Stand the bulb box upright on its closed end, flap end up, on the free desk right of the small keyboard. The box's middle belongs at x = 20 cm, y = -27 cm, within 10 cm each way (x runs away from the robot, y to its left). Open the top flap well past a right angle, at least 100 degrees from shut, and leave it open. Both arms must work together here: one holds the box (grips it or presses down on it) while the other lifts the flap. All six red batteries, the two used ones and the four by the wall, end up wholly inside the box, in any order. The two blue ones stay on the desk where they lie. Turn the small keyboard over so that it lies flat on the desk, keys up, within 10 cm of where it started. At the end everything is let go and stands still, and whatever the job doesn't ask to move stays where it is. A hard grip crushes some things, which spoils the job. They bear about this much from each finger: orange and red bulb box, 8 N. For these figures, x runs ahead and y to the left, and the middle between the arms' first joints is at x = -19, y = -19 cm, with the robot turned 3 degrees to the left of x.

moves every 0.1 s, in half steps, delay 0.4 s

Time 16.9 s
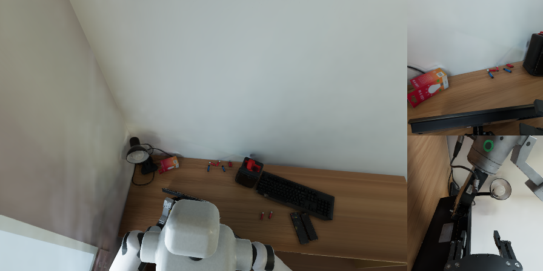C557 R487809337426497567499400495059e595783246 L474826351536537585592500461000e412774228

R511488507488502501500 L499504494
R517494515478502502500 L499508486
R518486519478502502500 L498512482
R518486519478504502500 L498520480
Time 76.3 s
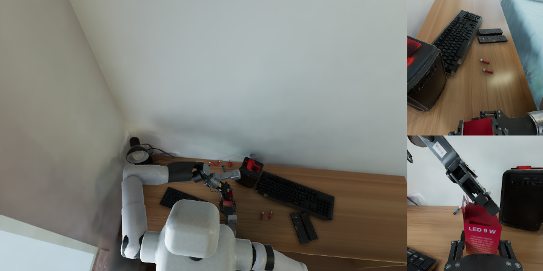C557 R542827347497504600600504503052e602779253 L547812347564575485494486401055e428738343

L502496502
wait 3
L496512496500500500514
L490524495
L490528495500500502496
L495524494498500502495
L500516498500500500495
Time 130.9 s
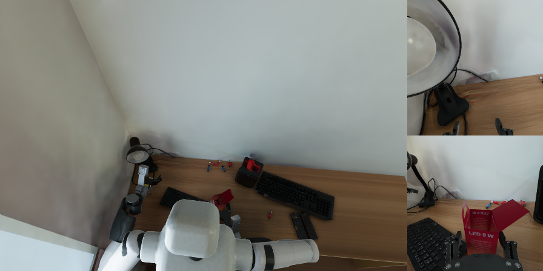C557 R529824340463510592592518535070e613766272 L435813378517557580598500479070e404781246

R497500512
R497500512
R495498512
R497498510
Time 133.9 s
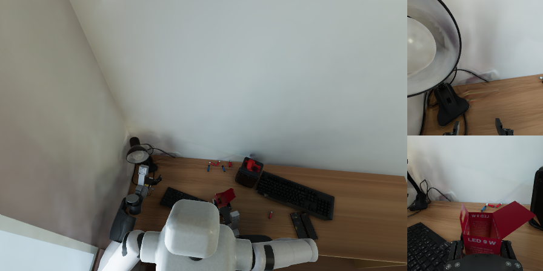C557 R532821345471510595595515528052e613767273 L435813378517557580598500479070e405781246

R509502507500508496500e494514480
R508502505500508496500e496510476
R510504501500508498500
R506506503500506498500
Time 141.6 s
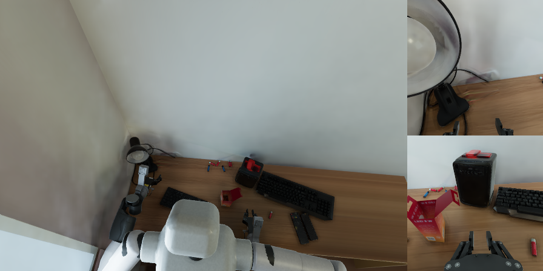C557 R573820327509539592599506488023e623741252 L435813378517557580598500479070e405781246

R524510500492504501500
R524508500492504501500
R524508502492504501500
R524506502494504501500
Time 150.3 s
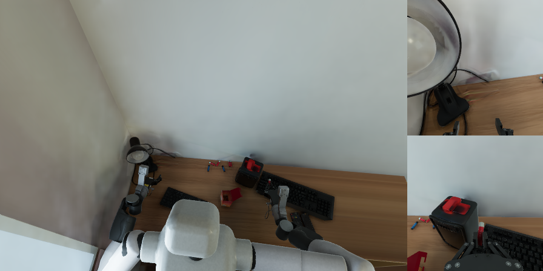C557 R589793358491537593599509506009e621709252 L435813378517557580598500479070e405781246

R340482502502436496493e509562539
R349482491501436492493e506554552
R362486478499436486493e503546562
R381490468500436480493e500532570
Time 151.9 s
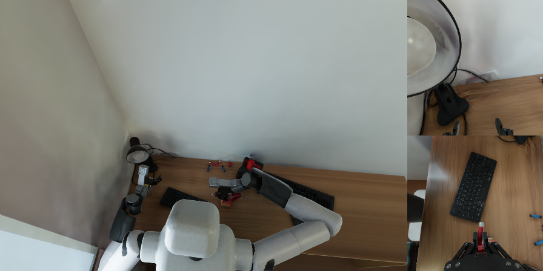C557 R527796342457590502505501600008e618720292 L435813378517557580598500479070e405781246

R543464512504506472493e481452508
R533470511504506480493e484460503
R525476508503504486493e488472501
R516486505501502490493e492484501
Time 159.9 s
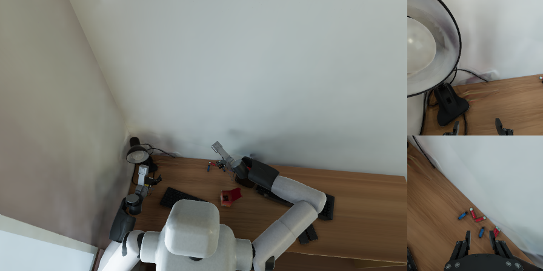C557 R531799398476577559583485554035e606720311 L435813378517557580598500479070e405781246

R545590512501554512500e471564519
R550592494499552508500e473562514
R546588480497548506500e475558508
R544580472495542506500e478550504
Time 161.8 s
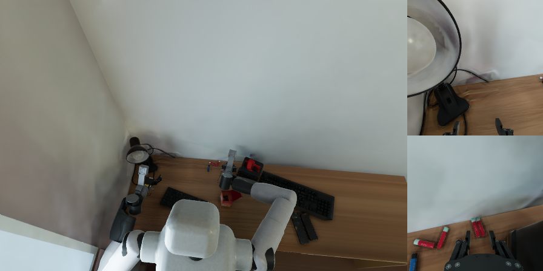C557 R552835404522571567595500469035e593747320 L435813378517557580598500479070e405781246

R508516517500502500500
R508518519
R503514516
R501516510
R501520506
R498516502
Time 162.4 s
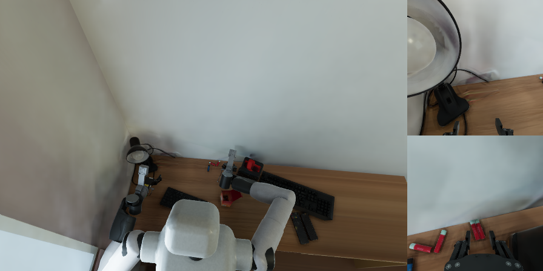C557 R553837407523571567595499468035e592749321 L435813378517557580598500479070e405781246

R498510502
R498504502500500502479
R500500500500500500479
R500500500500500500487
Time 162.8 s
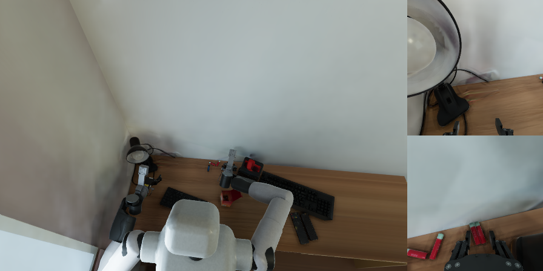C557 R553841408523571567595499468035e591750321 L435813378517557580598500479070e405781246

R500498502500500500495
R498498502500500500495
hold
R490464495498494498506
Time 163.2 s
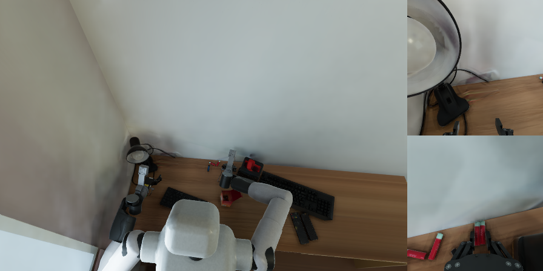C557 R553841408523571567595500468020e590750321 L435813378517557580598500479070e405781246

R483428489494486497500
R475412492492476495500
R471416494491468491500
R467422493491466491500
R467426491489466491500
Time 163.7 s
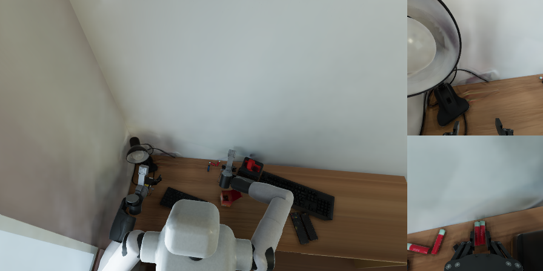C557 R551836405520573565596497473020e592747321 L435813378517557580598500479070e405781246

R471430486489466491500
R473430486489466491500
R480442480489468489500
R486448475489468489500
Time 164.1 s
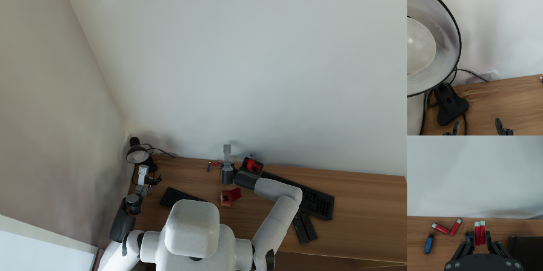C557 R544822403510578562599489498020e597736320 L435813378517557580598500479070e405781246

R494466472491472493500
R502474478494480495500
R506484475494482495500
R502484482496484496500
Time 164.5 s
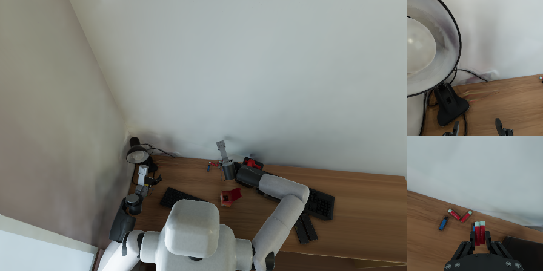C557 R538811397501584555595483525020e600727318 L435813378517557580598500479070e405781246

R506490479495486494500
R506490475495484494500
R506492473494482495500
R508490475494484495500
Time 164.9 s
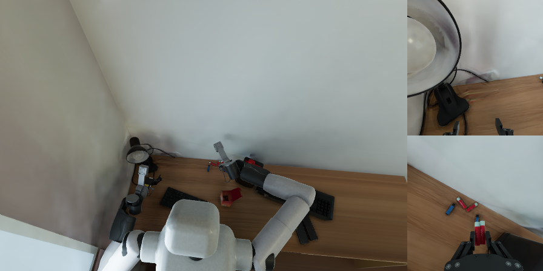C557 R538808392496586550590482539020e603722316 L435813378517557580598500479070e405781246

R506490477494484495500
R506490475495484494500
R506492475495484494500
R506492473494484495500
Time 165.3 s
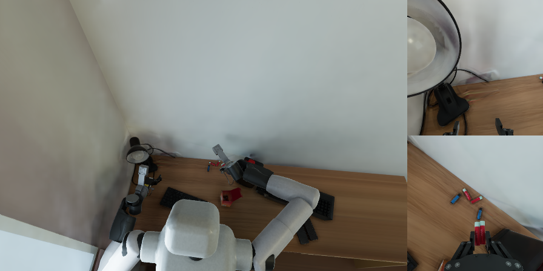C557 R539806386493589545584481551020e605720313 L435813378517557580598500479070e405781246

R506490475494484495500
R506490475494484495500
R508492473494482495500
R506492475495484494500e503470490
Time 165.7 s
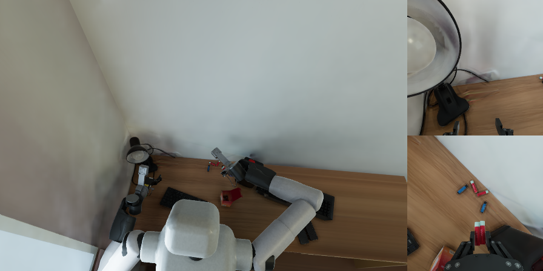C557 R539805381491591539576481562020e607718311 L435813378517557580598500479070e405781246

R506492475495484494500e499466490
R506490475495482494500
R506490475494484495500
R508492475494484495500
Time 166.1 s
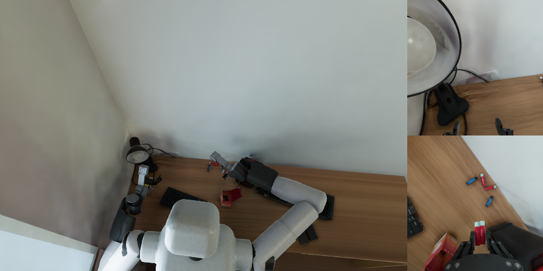C557 R540804375490594533567482572020e608715309 L435813378517557580598500479070e405781246

R506490475495484494500e493462493
R506492473494484495500e491458493
R508488477495482492500
R506490477495482494500
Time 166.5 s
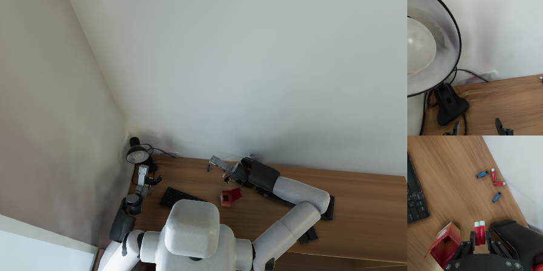C557 R541803369489596527556483581020e608710307 L435813378517557580598500479070e405781246

R504492474494482495500
R504492474494484495500
R504492476495484494500
R504492476495484494500
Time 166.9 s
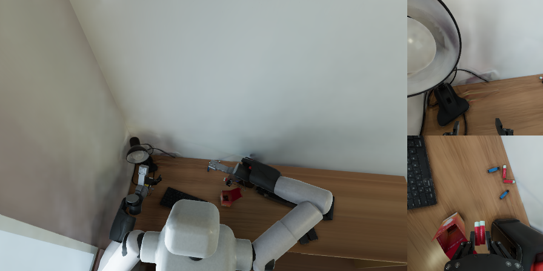C557 R542802363490597521545486588020e607705306 L435813378517557580598500479070e405781246

R503494486498490496500
R503494490498490498500
R505496484496488496500
R504494482496488496500
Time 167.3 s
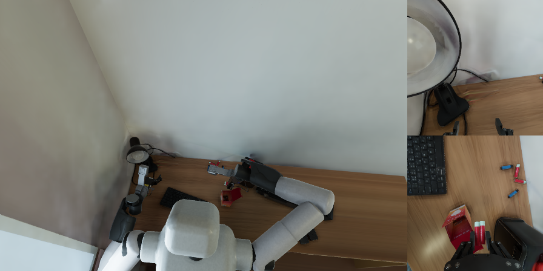C557 R542801357491598515534489593020e606701304 L435813378517557580598500479070e405781246

R503494484498488496500
R503494488498490496500
R501496488498492496500e504504500
R503496492498494496500e506510499
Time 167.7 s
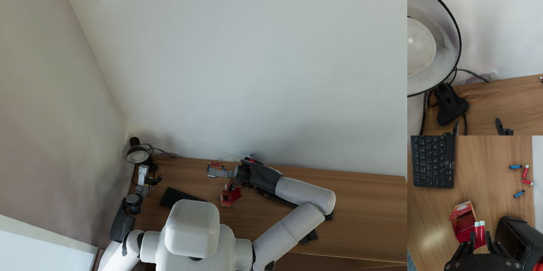C557 R543800354492599511526491596020e606699304 L435813378517557580598500479070e405781246

R499498488496494500500
R499498490498494500500
R501498492498494498500
R503498492498494498500
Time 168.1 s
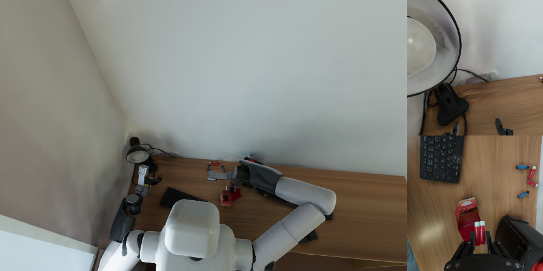C557 R543799352494599509520492598020e606698303 L435813378517557580598500479070e405781246

R503498494500494498500e504506498
R501496492500494498500e506508497
R499498490498496498500
R501498492498496498500
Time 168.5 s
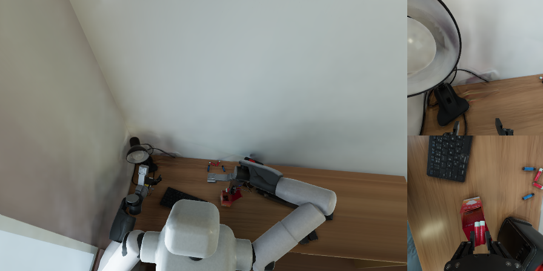C557 R543799350494600506515495599020e606698303 L435813378517557580598500479070e405781246

R501498492498494498500
R501498492498494498500
R501498492498494498500
R501496492500494498500e506508497
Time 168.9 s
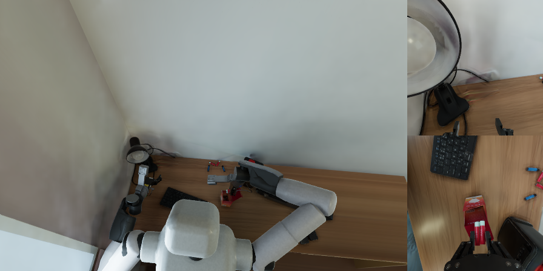C557 R544798348495600505512496599020e606698303 L435813378517557580598500479070e405781246

R501496494e508510497
R498500496
hold
hold
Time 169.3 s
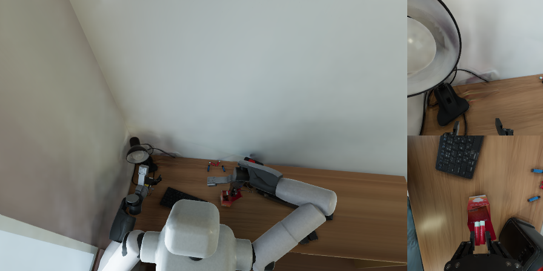C557 R544798346497600504507496600020e606698303 L435813378517557580598500479070e405781246

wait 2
R500512500
R500524500
R500530498
R500530498
R500520500
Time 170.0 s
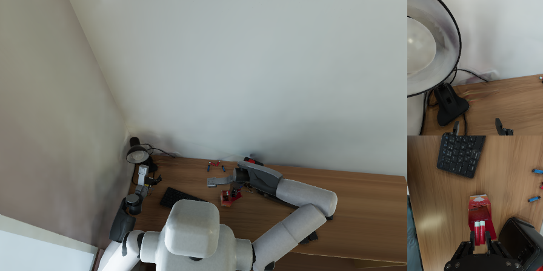C557 R544799346496600504507496600020e607699303 L435813378517557580598500479070e405781246

R500520500
R500526500
R500532498
R500532498e501528514
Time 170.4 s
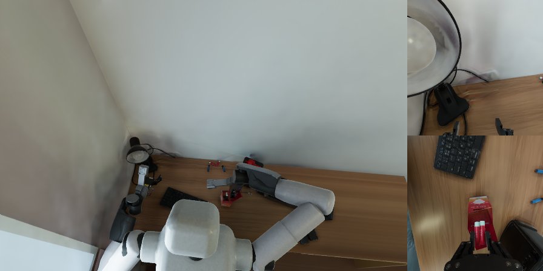C557 R544803346496600504507497600020e607702305 L435813378517557580598500479070e405781246

R500520498e503522508
R498520496
R500524500
R500530500
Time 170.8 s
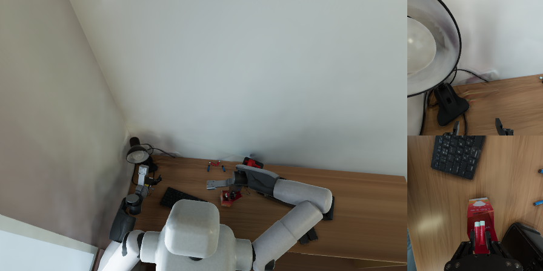C557 R544809346497600504507496600020e606705306 L435813378517557580598500479070e405781246

R498532500
R500528500
R500528498
R500530500
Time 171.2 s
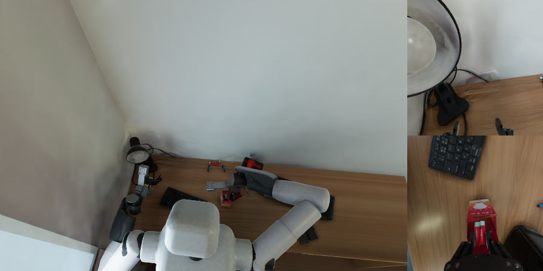C557 R543813346496600504507496600020e607708308 L435813378517557580598500479070e405781246

R500524498
R502512498498498498514
R502504500498498498506
R500502500e504510500
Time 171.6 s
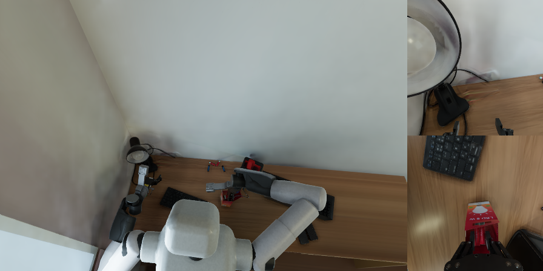C557 R543819346496600504507496600020e606711310 L435813378517557580598500479070e405781246

Re506510497
hold
hold
hold
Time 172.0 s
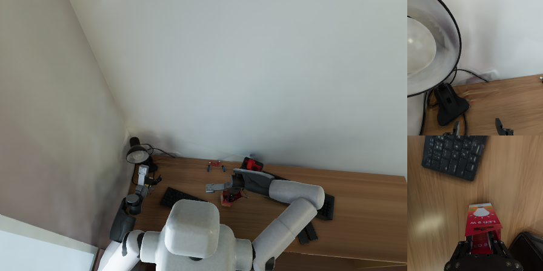C557 R543820346497600503506497600026e605712311 L435813378517557580598500479070e405781246

hold
hold
R502470500
R504440498
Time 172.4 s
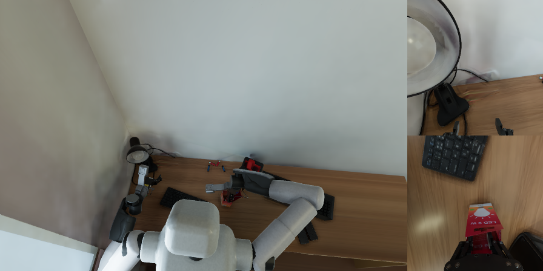C557 R543820346497600503506497600026e606712310 L435813378517557580598500479070e405781246

R499420514506510503500
R494418527510520505500
R491430535515528507500
R487444539517532507500e509492483
R487452537515534509500e505494490
R491450541517534507500
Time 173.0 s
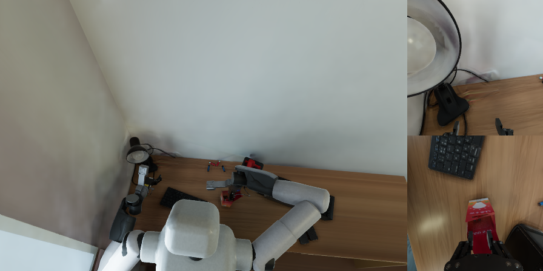C557 R543807347496600505514496599026e608709307 L435813378517557580598500479070e405781246

R489450541517534507500
R487454535513534507500e496490500
R489454537513534507500e486462501
R494448545516534505500
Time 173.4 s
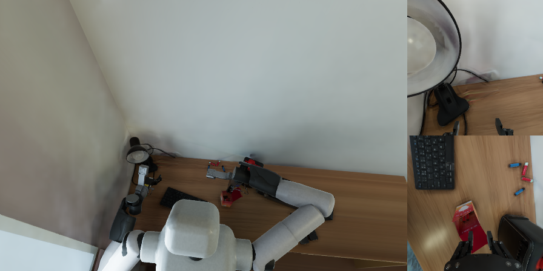C557 R541796356494598518539486591026e609707304 L435813378517557580598500479070e405781246

R496468526512518503500
R501490510
Re496490500
Re496490500
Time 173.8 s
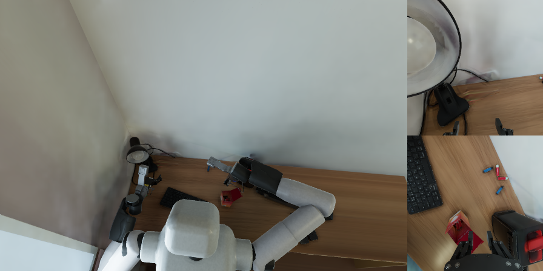C557 R539786363494596528563481576026e609705304 L435813378517557580598500479070e405781246

hold
hold
hold
hold
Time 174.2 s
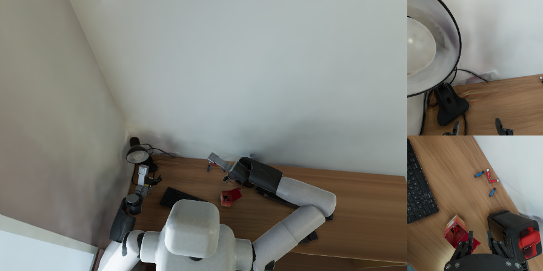C557 R539785364495595531564479574026e608703303 L435813378517557580598500479070e405781246

hold
R496502502e496496504
R491504515502504502500e493498511
R483508534506508505500e487504517
R474514548509512509500e484508525
R467520559511514513500e479512532
R466524569513518515500e475518536
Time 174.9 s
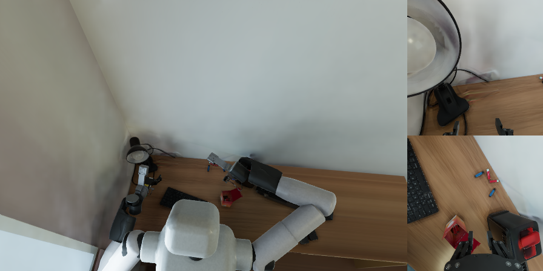C557 R538785366495595532564479574026e607702305 L435813378517557580598500479070e405781246

R466528575515522515500e470522543
R467534579517528515500e464528547
R469538581517532515500e460534550
R471544579515534517500e456540550
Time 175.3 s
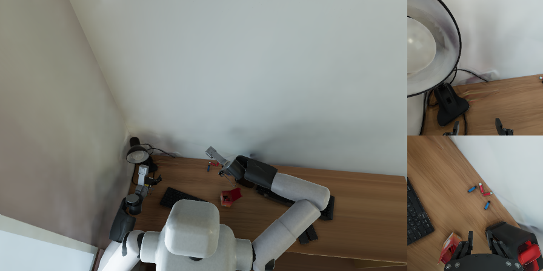C557 R532788378490590542574478564026e602704311 L435813378517557580598500479070e405781246

R478548574515538517500e452546548
R486554565515540515500e450550546
R491558555515542513500e447556543
R497564540513546513500e445558539
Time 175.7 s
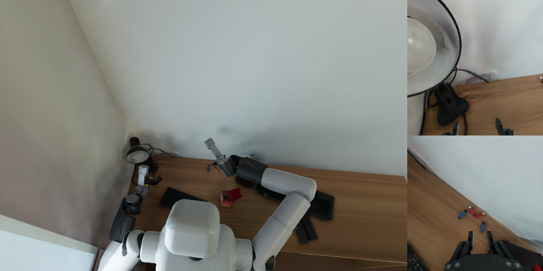C557 R525794397491582557589480542026e595711320 L435813378517557580598500479070e405781246

R502568524509548513500e445560533
R505570512507546509500e446560527
R508570499505546510500e448560521
R507568485505544510500e451558514
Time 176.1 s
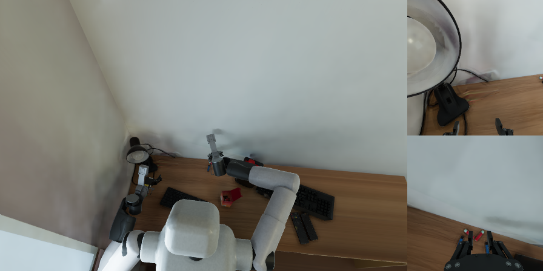C557 R524803410504573568599487508026e585720328 L435813378517557580598500479070e405781246

R506566475503540508500e455552510
R503562468501536508500e458548506
R505552467499532506500e464540503
R503544470498526504500e472534500
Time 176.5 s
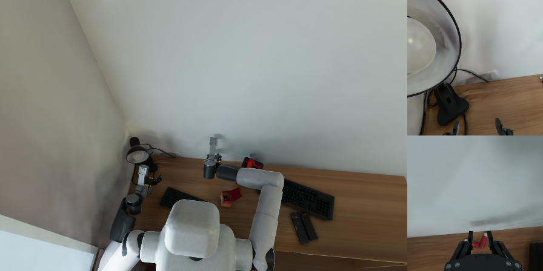C557 R527816411523569568596495473026e574731333 L435813378517557580598500479070e405781246

R500532478500518504500e478524500
R499522484498510502500e486514499
R501510492e494506501
R502504498
